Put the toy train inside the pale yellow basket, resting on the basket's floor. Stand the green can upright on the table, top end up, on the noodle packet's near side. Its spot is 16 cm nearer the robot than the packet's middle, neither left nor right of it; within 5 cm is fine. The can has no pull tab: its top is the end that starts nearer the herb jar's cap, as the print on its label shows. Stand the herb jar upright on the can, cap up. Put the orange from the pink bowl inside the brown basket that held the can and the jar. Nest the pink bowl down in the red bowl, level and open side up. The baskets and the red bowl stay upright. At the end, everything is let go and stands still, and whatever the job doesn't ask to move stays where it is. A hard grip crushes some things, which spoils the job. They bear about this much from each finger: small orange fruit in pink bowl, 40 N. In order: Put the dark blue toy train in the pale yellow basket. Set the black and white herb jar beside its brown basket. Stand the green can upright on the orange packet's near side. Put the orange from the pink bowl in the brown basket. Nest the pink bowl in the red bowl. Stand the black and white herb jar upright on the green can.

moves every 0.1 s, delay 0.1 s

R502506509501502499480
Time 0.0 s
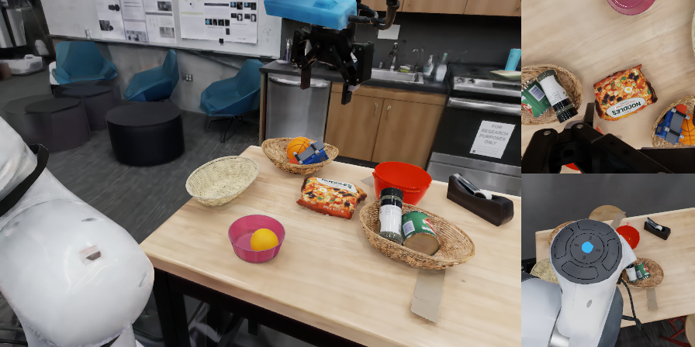C529 R535543394501599514431491571088e447479302

R504512518502504498480
R506520530503507496484
R507526539503508496495
R507528541503509496500
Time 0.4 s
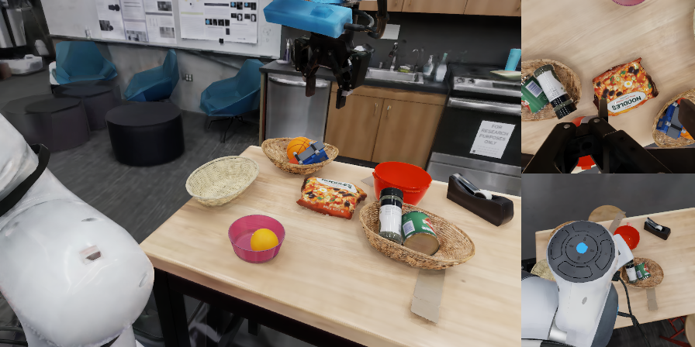C529 R536547399505599516433491574068e448478304

R507528543504509496500
R509528543504510496500
R509528543504510495500
R507520532503508497500
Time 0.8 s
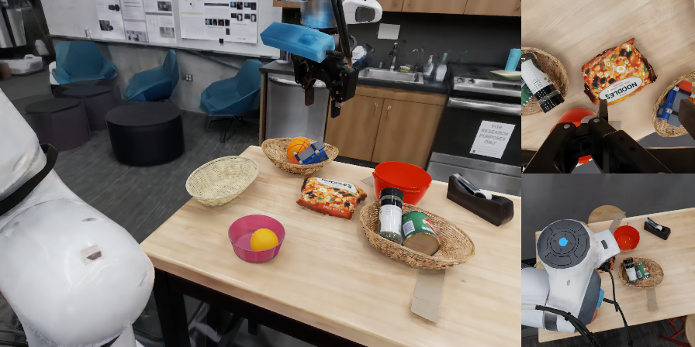C529 R538555412511598519439491579068e451478310

R508520532503508496500
R509521533503508496500
R511524538503509495500
R508520530502507496500
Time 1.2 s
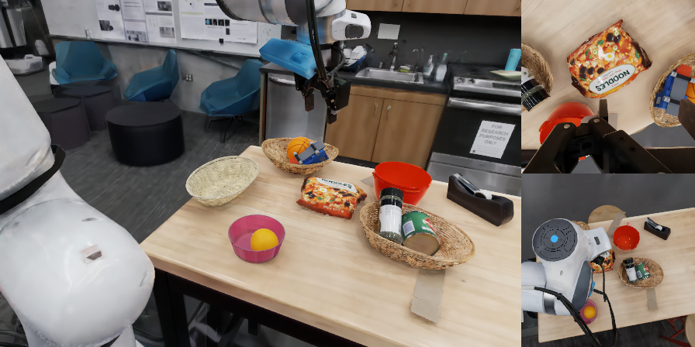C529 R540561421515596522445490583068e455478316

R509521532502507495500
R510521535502508495500
R512523540503509494500
R510518532502507496500
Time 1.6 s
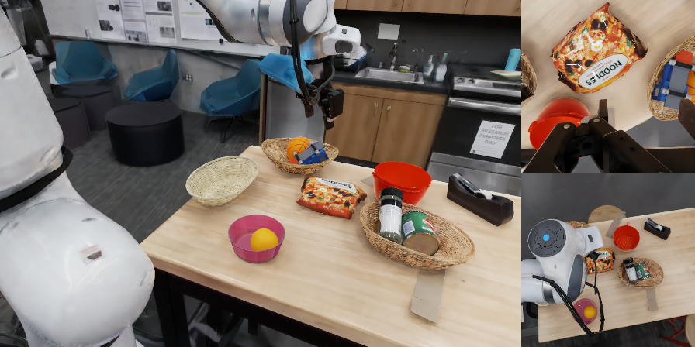C529 R541568430521595523450490586068e458479322

R511519535503507496500
R513519538503508496500
R514522544504509495500
R511517536502507496500
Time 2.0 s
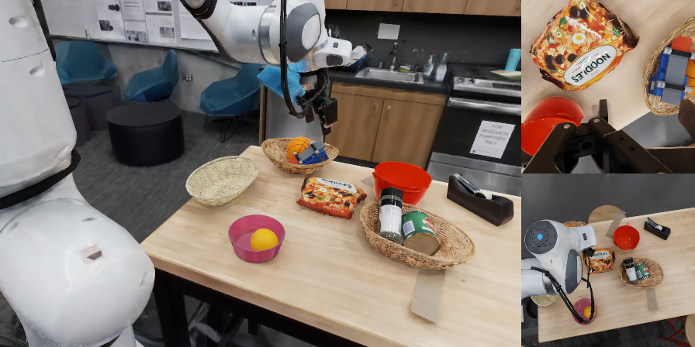C529 R543574438526593524456489589068e463480329

R512519539503507496500
R514519541504508495500
R516520546505509494500
R513518541504507495500
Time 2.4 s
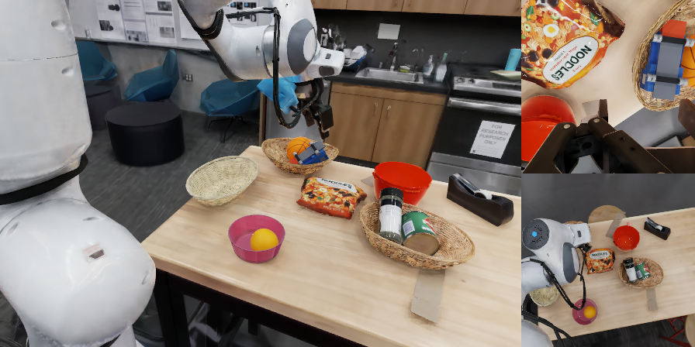C529 R545580448532591525462488592068e467483336

R514519541504507495500
R515517539504507495500
R516515537505507495500
R514513534504506496500
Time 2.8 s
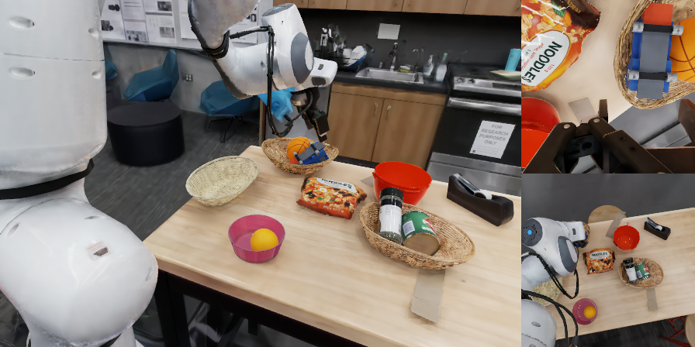C529 R547586457537589526467486593068e472487344

R513511529503505496500
R512508525503504496500
R511506522502503497500
R510505519502503497500
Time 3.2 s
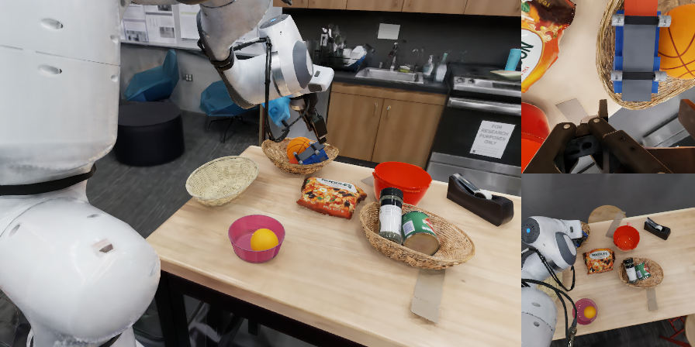C529 R548590463540588527471485594068e474490349

R509503515502502497500
R507501509500502498500
R504499503499501500500
R502498500
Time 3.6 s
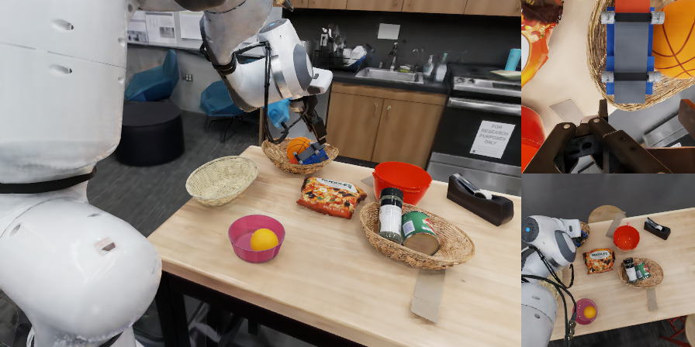C529 R549591465541587527472484595068e475491351

R502498498498501501500
R502498498
R502498498
R502497499
R502497499
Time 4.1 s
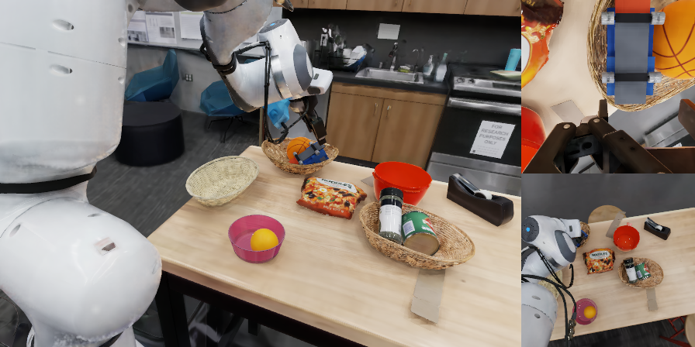C529 R549591464540588526472484595068e475491351

R501497500
R501498500
hold
hold
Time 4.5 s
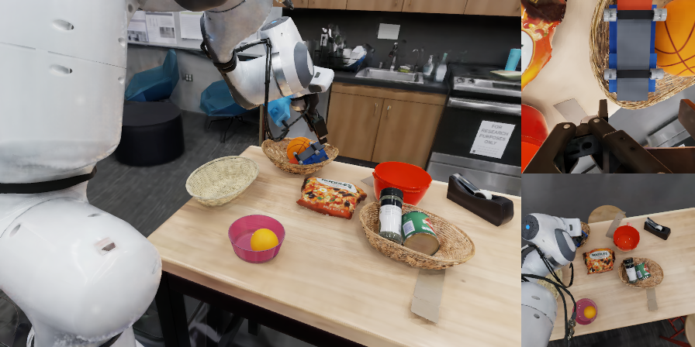C529 R550590464540588525473485595068e475491351

hold
hold
R501504498502499498500
R503509496504500496500
R507518498505499496500
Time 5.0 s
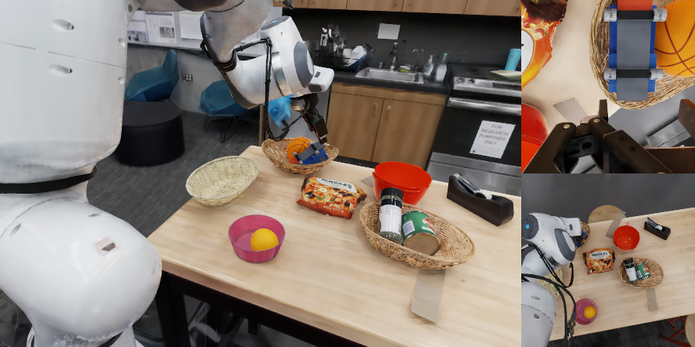C529 R550590464541588525472486595068e475491351

R510525500505500496500
R509524501505500498500
R509523504504501498500
R508519506504501499500
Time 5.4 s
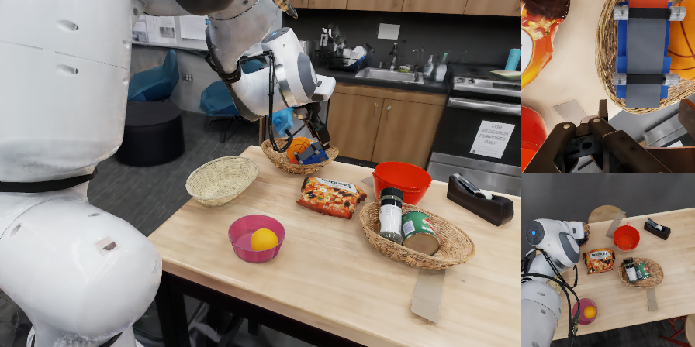C529 R552596463542586527471485594068e476493353

R507516507503501498500
R508513508503501498500
R508510509503501498500
R508510509504500498500
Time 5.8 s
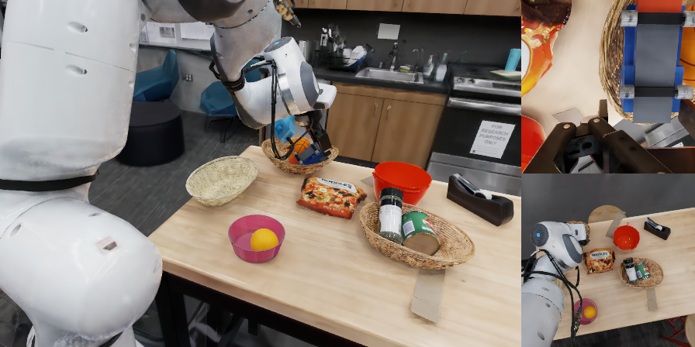C529 R553600464542587527471485595068e477495355

R508510509504500498500
R508510509503500498500
R508510508503501499500
R506507508503501499500
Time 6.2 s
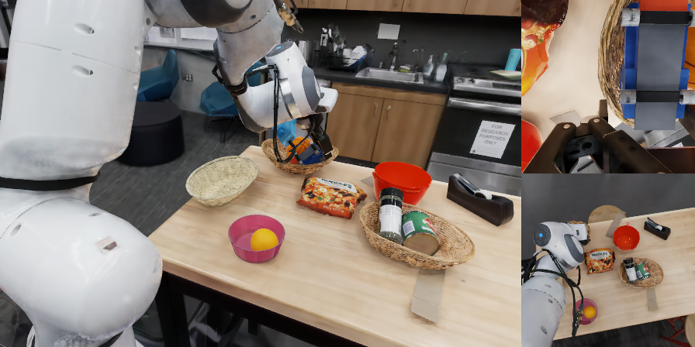C529 R554602465542587527471485594068e478496357

R506505507503501498500
R505503506504501498460
R504502505504501498460
R504502505503501499460
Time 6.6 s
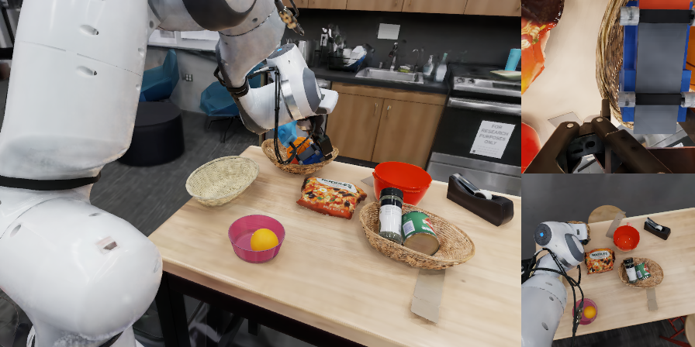C529 R555603465543586527471485595054e479497357

R503502504503501499460
R503503503502500499460
R502503503502500499460
R501503502501500500460
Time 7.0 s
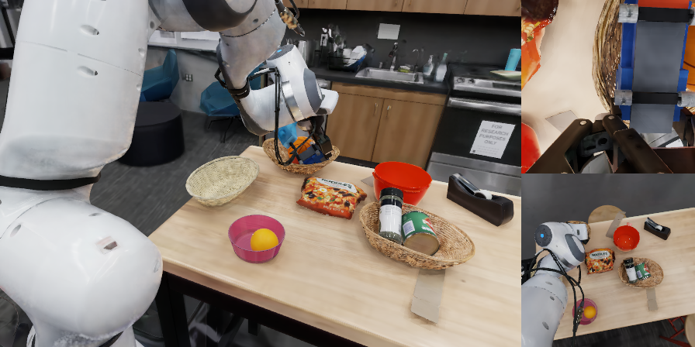C529 R556603466544585529471483594049e479497358

R500503501
R500503501
R500503501
R500503500
R499503500
R499503500
R499503500
R499503500
R499503500
R499503500
R499503499
R499503499
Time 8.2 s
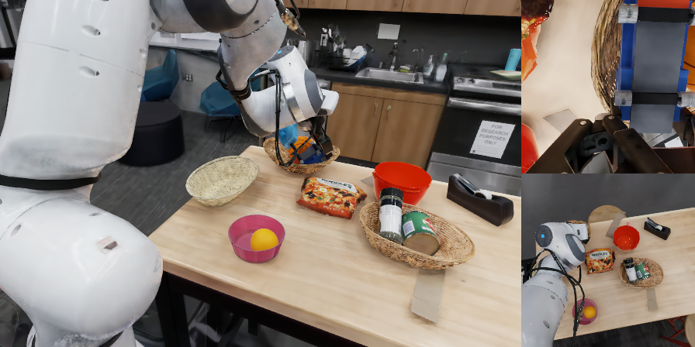C529 R556603467544585529471482594049e479497358

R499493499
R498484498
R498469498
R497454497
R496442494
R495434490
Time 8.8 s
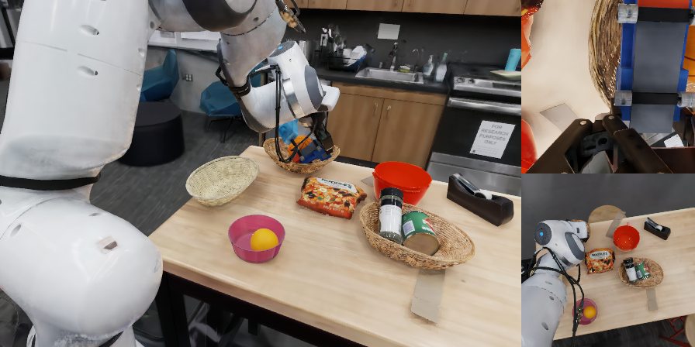C529 R557597468544584530472481594049e478496356

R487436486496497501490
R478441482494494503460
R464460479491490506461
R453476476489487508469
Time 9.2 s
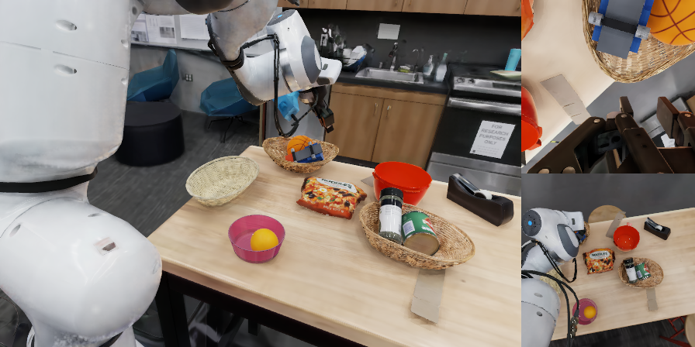C529 R554581468542585530470482594025e475491351

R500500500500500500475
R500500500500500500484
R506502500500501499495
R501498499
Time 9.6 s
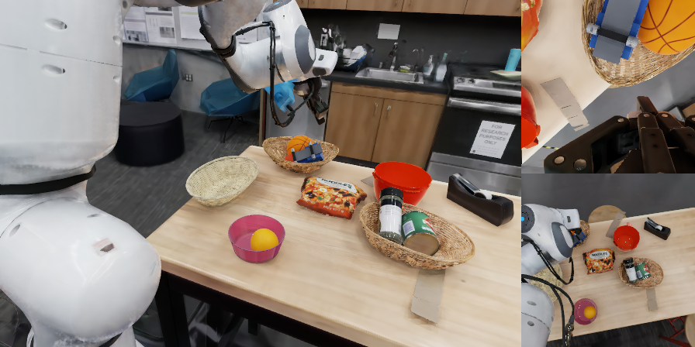C529 R551582468540587529468483593000e474490350

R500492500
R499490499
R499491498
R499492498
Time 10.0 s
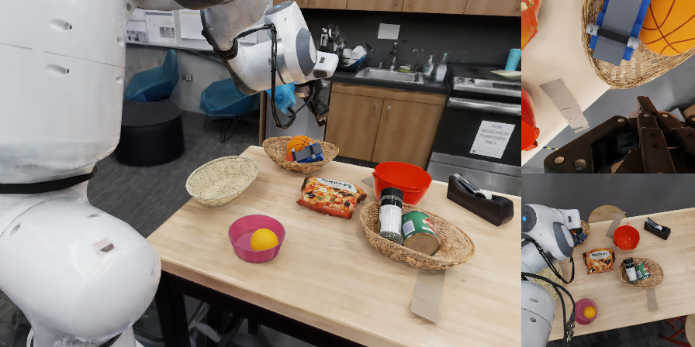C529 R552581468540587529468483593000e474491350

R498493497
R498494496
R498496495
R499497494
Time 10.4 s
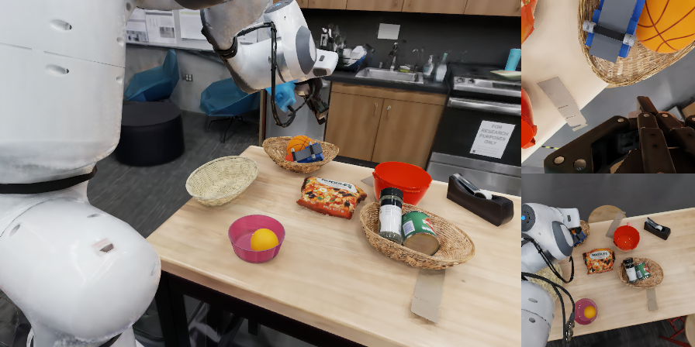C529 R551580469540586530468483593000e474490350

R499498494
R499500495
R499501497
R498502498
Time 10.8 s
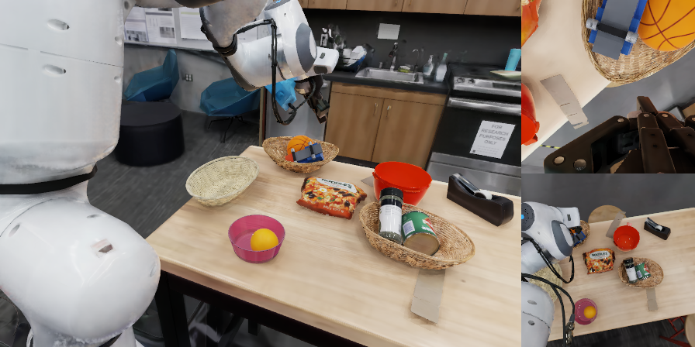C529 R552579468541587529468484593000e474490350

R498502498
R498502498
hold
hold
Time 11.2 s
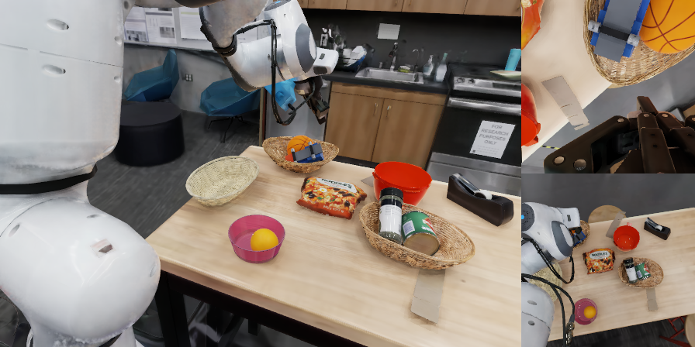C529 R551580468540587529468484593000e474490349

hold
hold
hold
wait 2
R501502500502500503540
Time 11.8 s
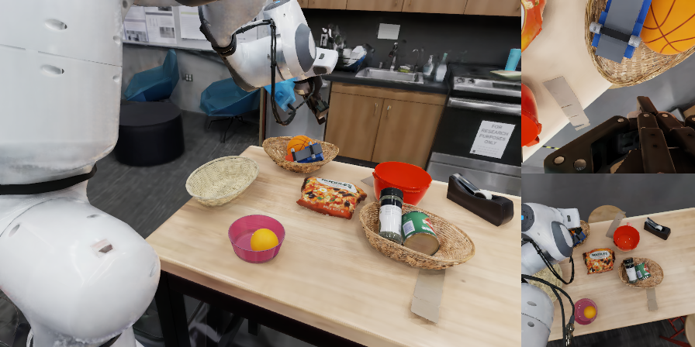C529 R551580467540587529468484593000e474490349

R501504498503501506540
R500508494505501512540
R500510492507501516540
R500512490509502519540
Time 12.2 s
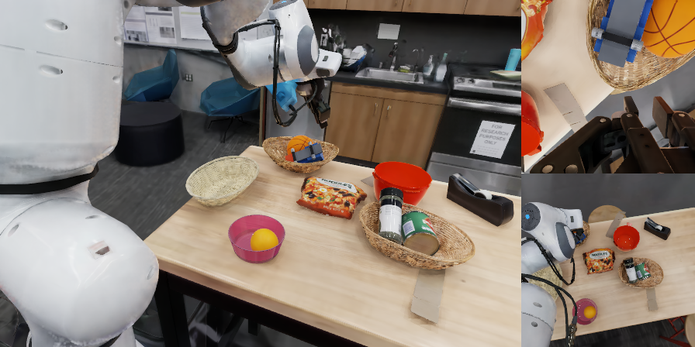C529 R551582466533589530471479593033e475490348

R501513489510502521531
R499514489510502522521
R497513490509501521511
R496510493507500517500
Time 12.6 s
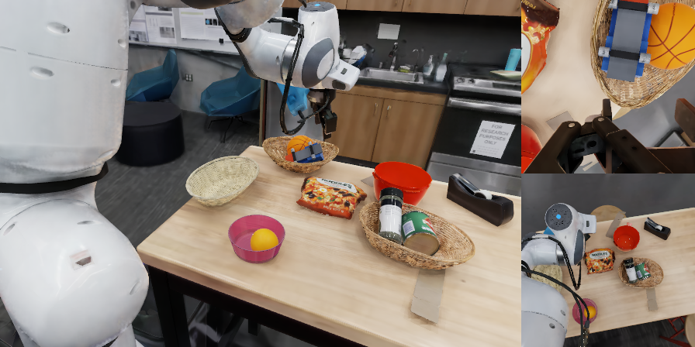C529 R552586461514591538478465591064e478490346

R495509495505500515500
R494508497505500514500
R494509499505500514500
R497509499504500512500
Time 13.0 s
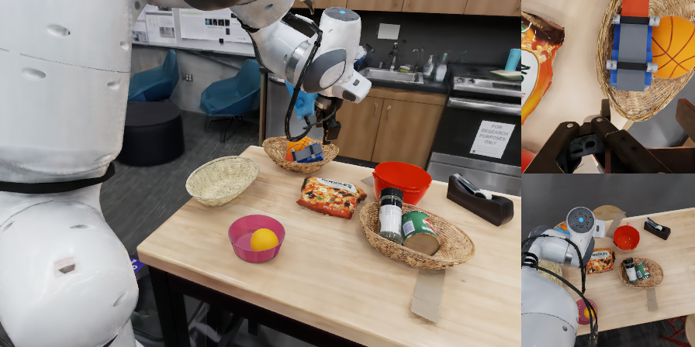C529 R550587459503590543483458589064e480490344

R499509499504500511500
R502506502503501507500
R505504505502503503500
R504503507501503501500
